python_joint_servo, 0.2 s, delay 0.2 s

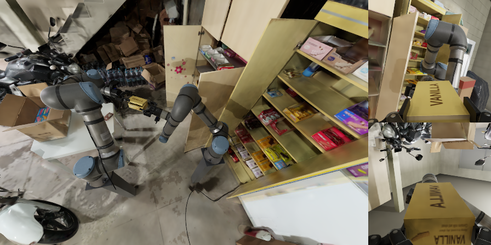R joints -28 -138 -115 85 91 179, 434 100 432, 45 87 22, -88 47 -2, 79. L joints -80 -121 -81 -155 39 163, 475 166 478, -48 -88 -3, -86 46 24, 80. Camera -324 -13 1188, 57 -20 -80, -21 -97 10
right.servo_j([-0.495, -2.411, -2.005, 1.492, 1.583, 3.122])
right.gripper.move(0.079)
left.servo_j([-1.398, -2.111, -1.412, -2.702, 0.672, 2.847])
left.gripper.move(0.080)

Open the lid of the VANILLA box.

right.gripper.move(0.062)
left.servo_j([-1.414, -2.126, -1.349, -2.742, 0.660, 2.408])
left.gripper.move(0.061)
